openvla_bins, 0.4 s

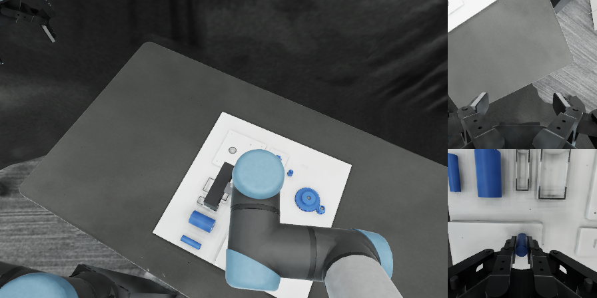R 51 159 711, 0 43 90, 44 -81 39, 15. L -344 -175 531, 0 44 90, -83 50 -25, 85. Camera 766, 0 -43 -90

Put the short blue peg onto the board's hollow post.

127 119 123 128 128 128 0 128 128 128 128 128 128 254
